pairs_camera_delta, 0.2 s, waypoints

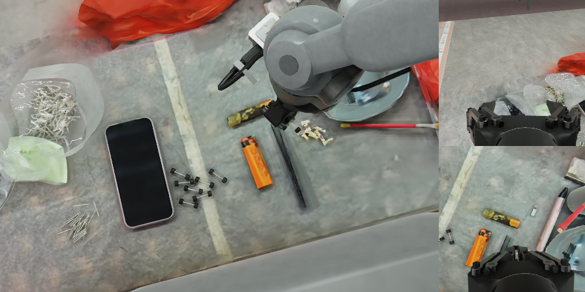R 100 -43 1069, 0 20 98, 72 -68 14, 7. L -386 86 871, 0 -67 74, 100 -2 -2, 89. Camera 1092, 0 -19 -98

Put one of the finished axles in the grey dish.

R: position x=+33 y=-22 z=+3 rotation rx=+0.6 ry=+0.3 rz=+0.3 grip=-7
